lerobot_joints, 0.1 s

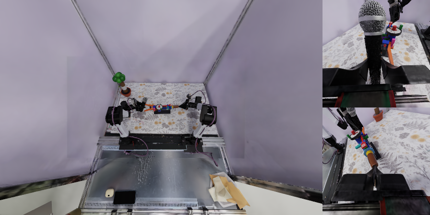R joints -10 105 52 -6 -80 -35, 349 -202 97, 26 95 -14, 88 -30 -38, 0. L joints 7 104 30 70 75 2, 345 186 111, 37 -93 -2, -93 -37 2, 37. Camera -175 -4 972, 50 0 -87, 1 -100 0
{"right_j1.pos": -10.3, "right_j2.pos": 104.9, "right_j3.pos": 52.4, "right_j4.pos": -6.0, "right_j5.pos": -80.4, "right_j6.pos": -34.9, "right_grip.pos": 0, "left_j1.pos": 7.0, "left_j2.pos": 104.2, "left_j3.pos": 30.4, "left_j4.pos": 69.7, "left_j5.pos": 75.1, "left_j6.pos": 2.3, "left_grip.pos": 42}

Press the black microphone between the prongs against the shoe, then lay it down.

{"right_j1.pos": -10.3, "right_j2.pos": 104.9, "right_j3.pos": 52.4, "right_j4.pos": -6.1, "right_j5.pos": -80.4, "right_j6.pos": -34.9, "right_grip.pos": 0, "left_j1.pos": 8.0, "left_j2.pos": 106.5, "left_j3.pos": 32.5, "left_j4.pos": 70.0, "left_j5.pos": 73.0, "left_j6.pos": 3.2, "left_grip.pos": 0}
